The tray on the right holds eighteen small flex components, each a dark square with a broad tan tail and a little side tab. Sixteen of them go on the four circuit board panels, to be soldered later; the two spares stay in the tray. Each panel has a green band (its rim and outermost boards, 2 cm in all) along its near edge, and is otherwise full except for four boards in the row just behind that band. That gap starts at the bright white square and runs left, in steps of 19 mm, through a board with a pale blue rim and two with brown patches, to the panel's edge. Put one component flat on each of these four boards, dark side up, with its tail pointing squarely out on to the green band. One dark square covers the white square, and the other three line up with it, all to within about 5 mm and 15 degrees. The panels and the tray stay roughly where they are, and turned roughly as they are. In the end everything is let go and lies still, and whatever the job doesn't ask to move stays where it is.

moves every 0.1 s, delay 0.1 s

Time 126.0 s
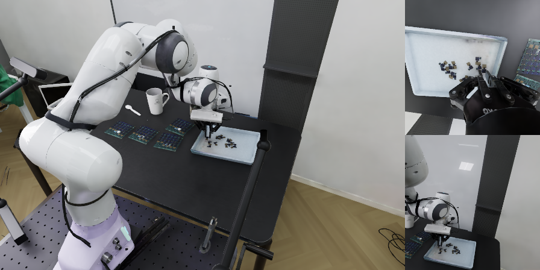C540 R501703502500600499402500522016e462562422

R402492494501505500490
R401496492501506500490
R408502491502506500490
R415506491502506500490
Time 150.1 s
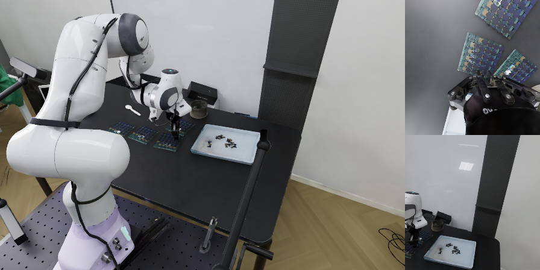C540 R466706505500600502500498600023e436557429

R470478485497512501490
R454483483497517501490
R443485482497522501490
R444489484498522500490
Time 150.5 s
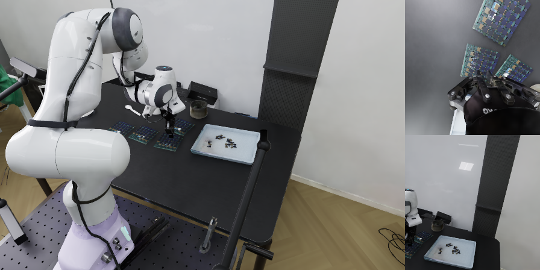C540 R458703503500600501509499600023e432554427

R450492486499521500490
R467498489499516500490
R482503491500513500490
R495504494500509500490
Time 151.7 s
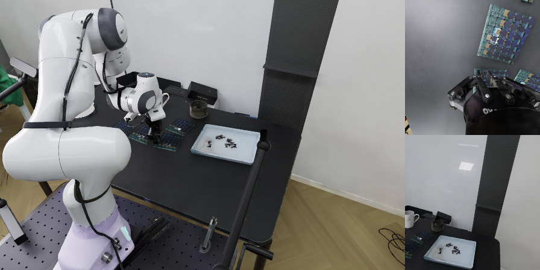C540 R442709499501600499528500596023e422555428

R498494503500504501490
R498495503500503500490
R498495502
R498496500
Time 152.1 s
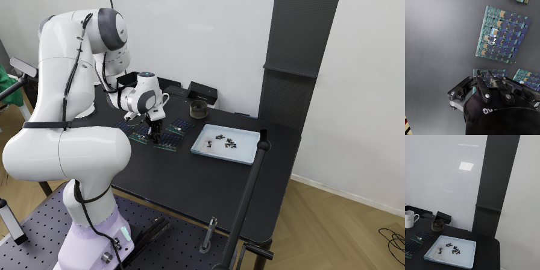C540 R442708500500600500531500595023e422555428

R499497498
R500497497
R500498497
R500498497
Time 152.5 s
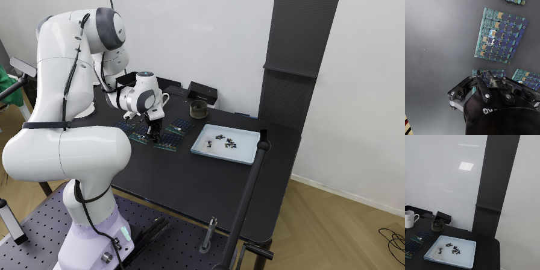C540 R442708500501600501531499595023e421555428

R500498497
R499498498
R499498499
hold
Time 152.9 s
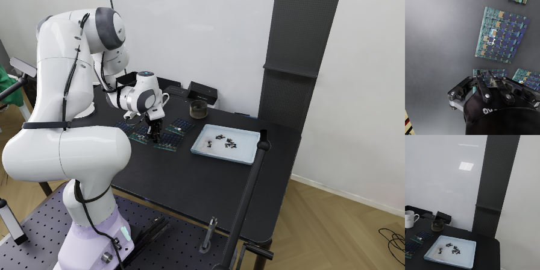C540 R442707500501600500532500595023e421555428

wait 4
R500503499e502502501
R500509500e502506504
R500511500e502508505
R500511500e502508505
R500511501
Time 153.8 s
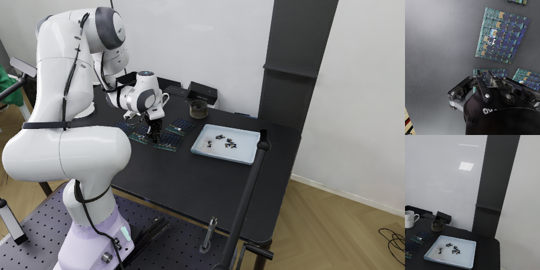C540 R442707500500600499532501595023e421555428

R500510502
R500509503
R500508503
R500508503
R500507504
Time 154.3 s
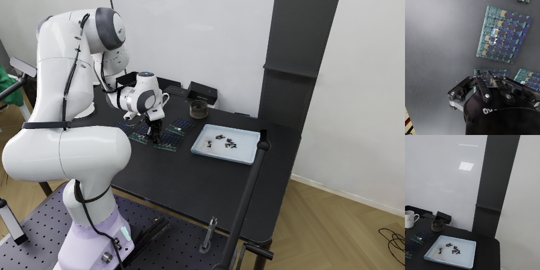C540 R442708499500600499531501595023e421555428

R501506505
R502504506
R502502505
R502500504
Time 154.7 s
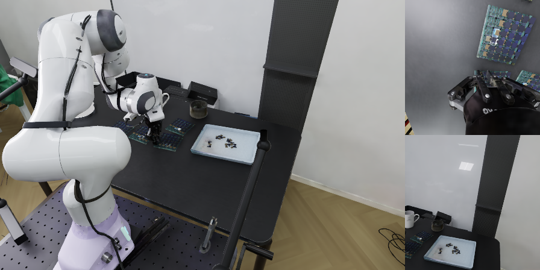C540 R441710499500600499531501595023e421556429

R501499502
hold
hold
hold
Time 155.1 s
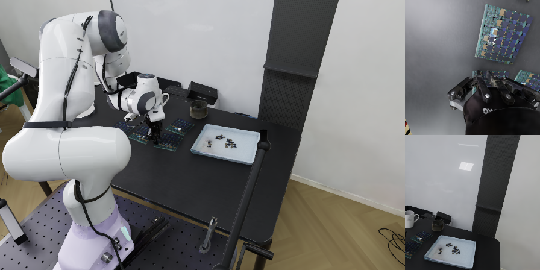C540 R442710500500600500532500595023e422557429

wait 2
R500500498500500500514
R500500498500500500511
R500500498500500500511
R501500498
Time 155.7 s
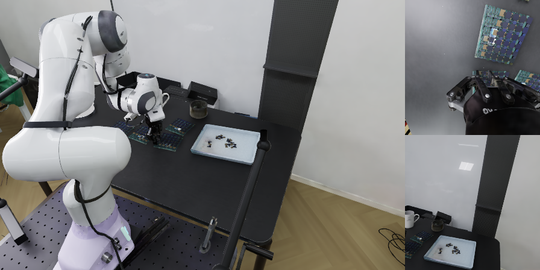C540 R442710500500600500532500595032e422557429

hold
hold
hold
hold
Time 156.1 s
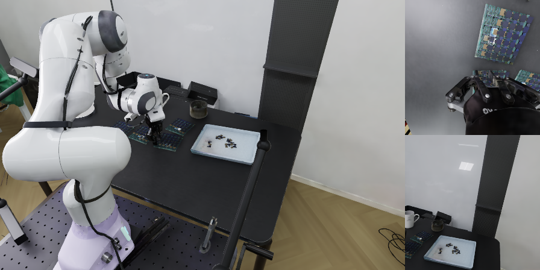C540 R442710500500600500532500595035e422557429

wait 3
R499495500
R499492500
R500485500
R500479500
R507473499500494500492
R513470497499489500492
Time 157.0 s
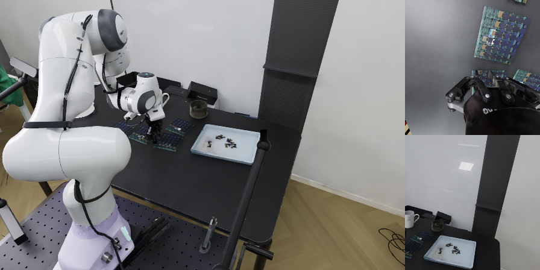C540 R442708501500600501531499595033e422556428

R531473495498476500494
R545477493497464501500
R561484492497452501500
R570490493497443501500
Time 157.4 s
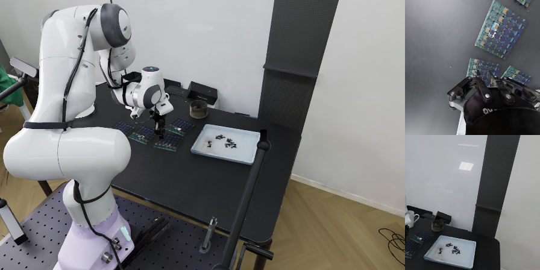C540 R451702502502600502505498600026e428552426

R574494495497437501500
R574496498496435502500
R573498501496434502500
R574503504497433501500
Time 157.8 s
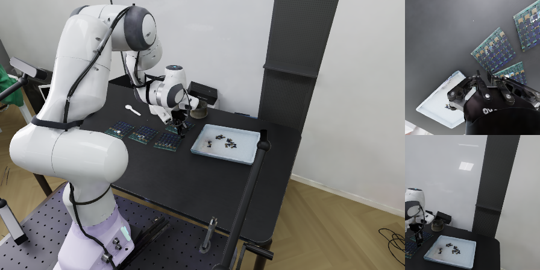C540 R475700499502600502444499583026e445551423

R570510505497436501500
R567517506497439501500
R552521506497451501500
R540522507497461501500
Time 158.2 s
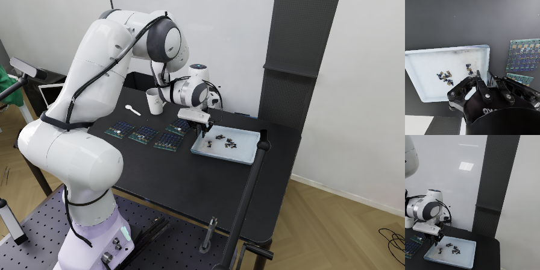C540 R498700498501600502405501532026e460555419

R523520507497475501500
R510517507497485502500
R502514506497493501500
R499511504497496501500
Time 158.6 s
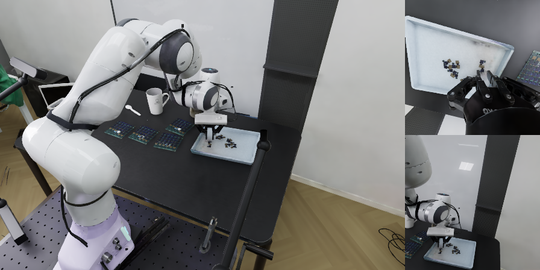C540 R506704499501600502400501506026e467561419

R499509502497498501500
R500508501497499501500
R501507500
R501506500
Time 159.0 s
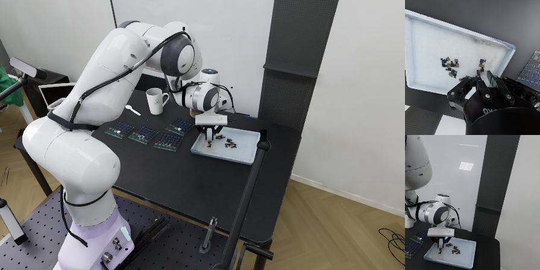C540 R506705500500600502400500504026e468562419

R501505500497500501500
R501505500497500501500
R501505500
R500504501
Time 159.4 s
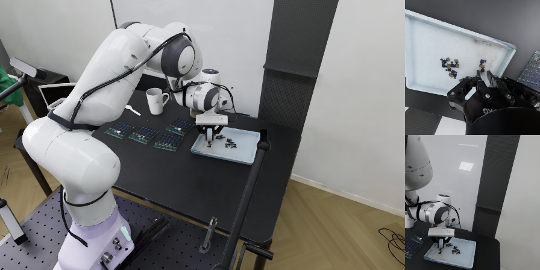C540 R506706499500600501400500504026e468563420

R500503501
hold
hold
R499498500
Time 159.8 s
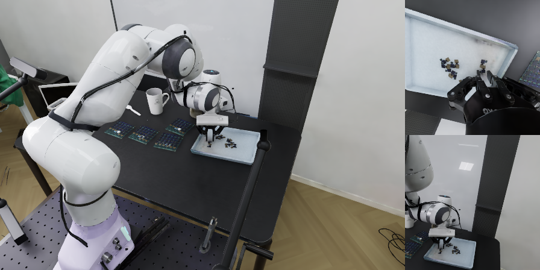C540 R506707500499600500400499504026e468565420

R499498499
R499499499
R499499499
R500499498
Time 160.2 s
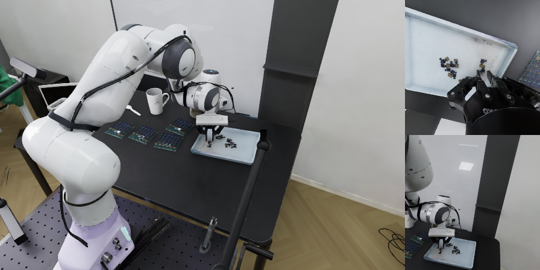C540 R506707500499600500400499503026e468565420

R500499498
R500499498
R501503498e499501501
R501510498e499506503
R500514498e500509505
R499514500e500509504
R500511502
R501507504
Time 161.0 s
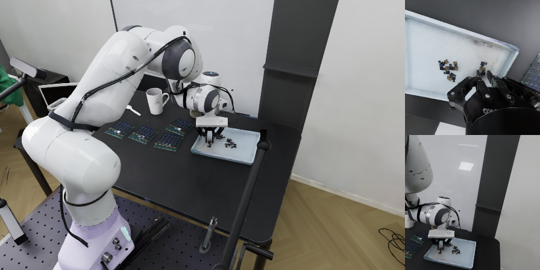C540 R506709498499600498400499503026e468566421

R502504505
R502503506
R502503505
R501503504
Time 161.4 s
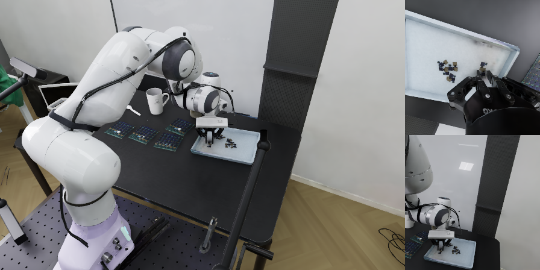C540 R506710499499600498400499504026e468566421

R501503503
R500502502
R500501501
R500501501501500500473
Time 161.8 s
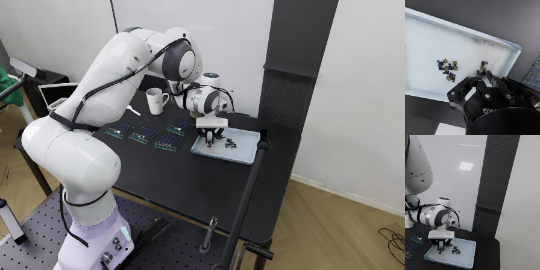C540 R506710499499600499400499504026e468567421

R500501501501500500473
R500501501500500500476
R498501500500500500483
R498501500500500500483
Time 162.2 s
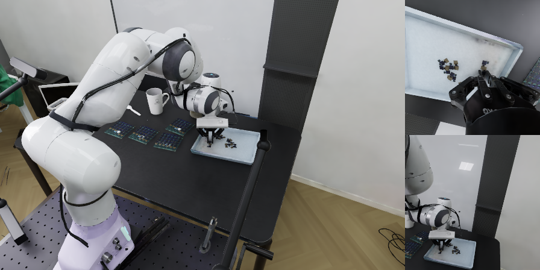C540 R507710500500600500400500504017e468567422

R498501500500500500483
R498501500
R498501500
R498501500
R498501500
R498501500
R498501500
R498501500
R498501500
R498501499
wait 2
R498497499
R498494499
R498487499
R498480499
R498473499
R500466497
R492465496499503500490
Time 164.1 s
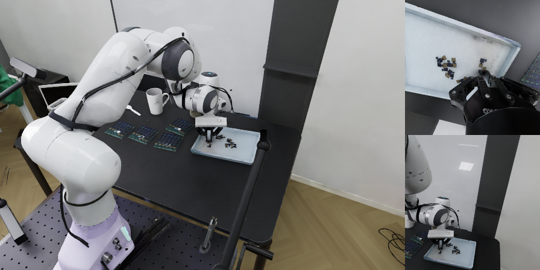C540 R505709502500600501400500502017e467566422

R481466493498505501490
R459473494498508501490
R441478495498511501490
R425481497498513501490
